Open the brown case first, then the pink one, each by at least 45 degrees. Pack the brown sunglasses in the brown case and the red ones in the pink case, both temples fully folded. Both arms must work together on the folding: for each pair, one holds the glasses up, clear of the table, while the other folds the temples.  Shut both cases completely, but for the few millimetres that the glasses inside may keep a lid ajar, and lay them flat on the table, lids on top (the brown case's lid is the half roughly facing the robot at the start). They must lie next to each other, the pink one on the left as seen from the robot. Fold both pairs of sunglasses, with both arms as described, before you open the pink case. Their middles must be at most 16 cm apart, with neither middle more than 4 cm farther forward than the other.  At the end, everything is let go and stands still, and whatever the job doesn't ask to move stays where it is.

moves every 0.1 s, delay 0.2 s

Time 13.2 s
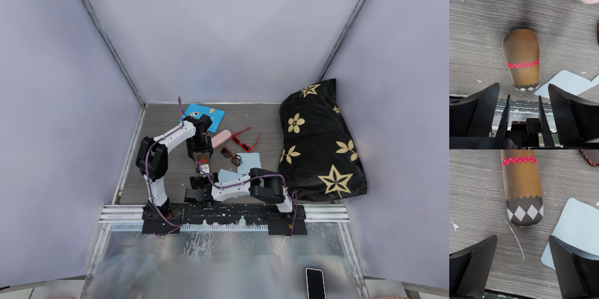C560 R470728334488557581599498516084 L465718363500600500598500519079

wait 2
R494500506500494502500 L502512502501495498500
R488501511500489503500 L503525504502489497500
R494505518501487502500 L502533503502489497500
R505507524501489499500 L500536501501491498500
R506503527501492500500 L499532500500494499500
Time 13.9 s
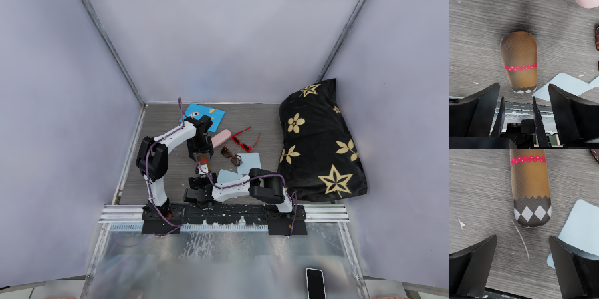C560 R468729334482557580598500522084 L465721363501600501597499523079

R501497525501495502500 L499530499499496499500
R497497522501496502500 L498522499499497499500
R499500520501498501500 L498515499
R503502515 L498508500
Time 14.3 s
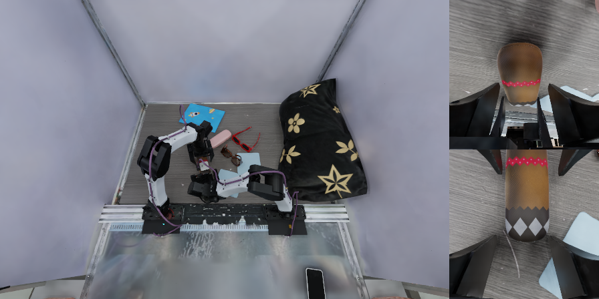C560 R469734340478558578596499528084 L465729362500600500596500527079

R505503511 L499505500
R506505507 L498505498
R507505505 L497505497
R507505505 L498504497
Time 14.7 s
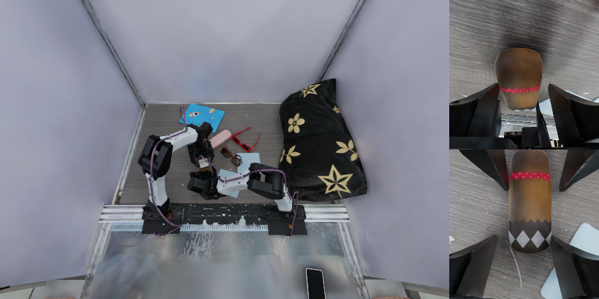C560 R467733343476557578596501529084 L465731363501600501596499528079

R508506505 L499502498
R508506505
R507505504
R504502502
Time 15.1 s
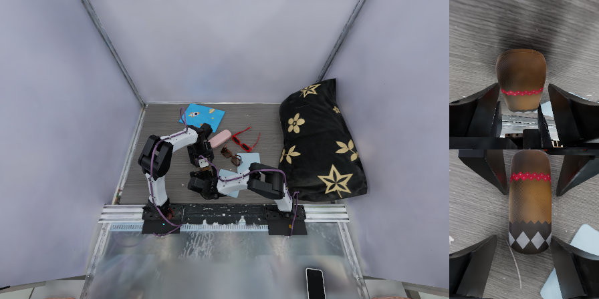C560 R467733343475557578596501530084 L465732362500600500596500528079

L499498501
hold
hold
hold
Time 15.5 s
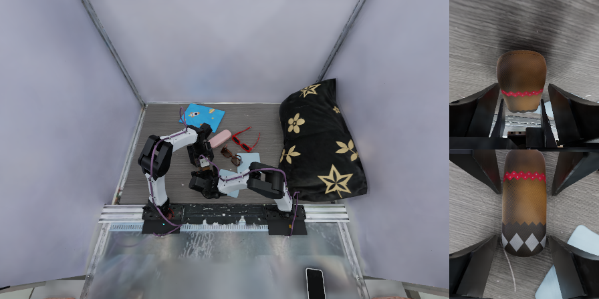C560 R469734345477558578596499529084 L465733362501600500596499529079

hold
R500500499500500501466 L500499500500500500468
R500500499500500501466 L500499500500500500468
R500500499500500501475 L500499500500500500477
R498499499500500501489 L501499500500500500486
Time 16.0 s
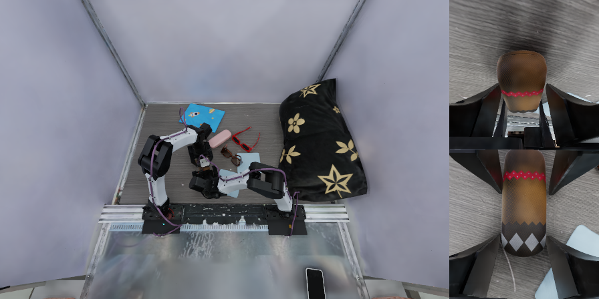C560 R469734345477558578596499529075 L465733362501600500596499529071

R498499499500500501489 L501499500500500500486
R498499499500500501489 L501499500500500500486
R498499499
R498499500
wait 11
L507496505504501489490
L513493508508503478490
L512490506510504470490
L511486506513505465490
R498498500500502503490 L511483507514507463490
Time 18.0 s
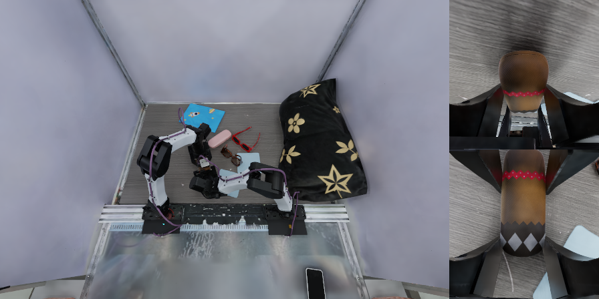C560 R470734345477558579595496531061 L464732362505600501595495530062

R498498500500502503490 L510482507515507463490
L509482506515507464490
L508482506516507464490
R501499501 L507481506516507464490
